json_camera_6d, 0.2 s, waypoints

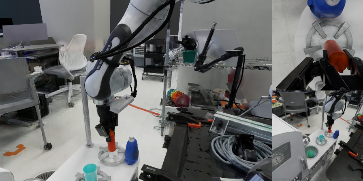R -111 204 794, 11 95 29, -40 31 -86, 33. Camera 563, 0 -94 -34
{"arm": {"position": [-0.111, 0.204, 0.794], "rotation": [0.912, 0.019, -0.410, -0.395, 0.313, -0.864], "gripper": 0.033}}

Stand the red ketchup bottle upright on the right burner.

{"arm": {"position": [-0.112, 0.205, 0.794], "rotation": [0.911, 0.020, -0.412, -0.397, 0.314, -0.863], "gripper": 0.000}}
